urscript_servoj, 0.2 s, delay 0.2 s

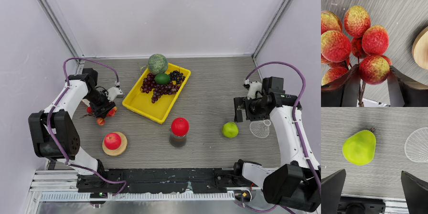R joints -13 66 58 -58 -7 -17, 230 -344 152, 41 3 -91, 11 -99 1, 83. L joints 3 94 71 -62 13 62, 295 312 103, 10 -22 -97, -87 -50 2, 34. Camera -113 15 853, 50 2 -87, 0 -100 -3
servoj([-0.2214, 1.1528, 1.0045, -1.0111, -0.1202, -0.2943]) # right
rq_move(4) # right
servoj([0.0511, 1.6393, 1.2410, -1.0829, 0.2222, 1.0872]) # left
rq_move(152) # left

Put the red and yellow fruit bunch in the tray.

servoj([-0.2306, 1.1510, 1.0266, -1.0398, -0.1355, -0.3049]) # right
rq_move(0) # right
servoj([0.0444, 1.6415, 1.6887, -1.5118, 0.2267, 1.0814]) # left
rq_move(255) # left
